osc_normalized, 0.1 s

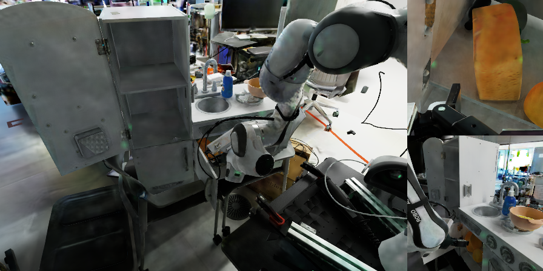R 680 59 101, 85 -13 -51, 0 -97 24, 83. Camera 97 538 744, 66 -46 -59, -58 -82 -1

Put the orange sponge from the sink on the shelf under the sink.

[-0.091, 0.008, 0.075, 0.015, 0.008, -0.028, -0.99]
